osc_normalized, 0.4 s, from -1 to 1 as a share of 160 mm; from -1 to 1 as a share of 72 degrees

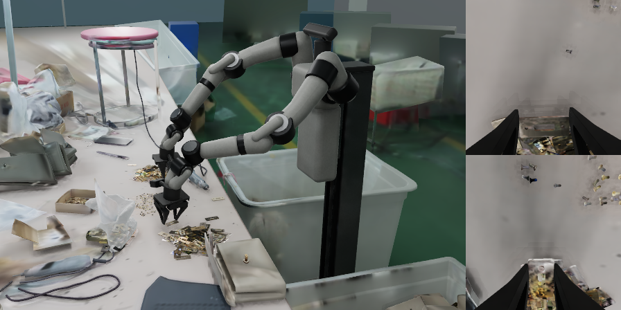R 506 -236 41, 3 -13 -99, 100 4 2, 22. L 575 95 32, 7 -19 -98, -95 -31 -1, 45. Camera 914 1637 828, -32 -88 -34, -94 34 0

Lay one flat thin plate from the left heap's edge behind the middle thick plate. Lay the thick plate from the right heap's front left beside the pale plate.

[-0.020, 0.028, -0.001, 0.000, -0.001, -0.001, 0.61, 0.003, -0.001, -0.003, 0.000, 0.000, 0.000, 0.08]
